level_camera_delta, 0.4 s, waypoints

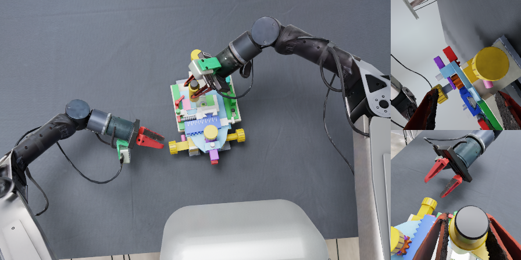R -5 805 325, -74 57 -37, -45 -1 89, 28. L -98 927 220, 92 29 -25, -10 82 56, 55. Camera 1035, 0 97 26, 100 0 0

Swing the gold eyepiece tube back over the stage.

R513500500499495499498 L500500500500500500501
